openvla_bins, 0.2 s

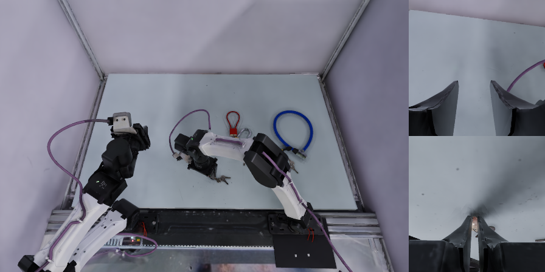R 30 163 1011, 8 53 85, 48 -77 43, 6. L -218 -25 829, 0 -78 62, 99 -10 -12, 37. Camera 966, 0 -51 -86

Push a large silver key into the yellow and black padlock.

128 120 117 134 121 133 0 128 128 128 128 128 128 109
